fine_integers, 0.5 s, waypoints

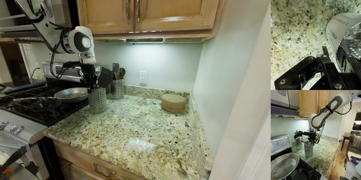R 509 130 171, -1 -1 -100, 98 19 -1, 23. Camera 46 -390 404, 86 39 -33, 42 -91 2
50930,12993,17115,-19988,-24204,157,2273

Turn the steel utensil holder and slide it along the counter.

51394,13547,16458,-19983,-24274,23,2288
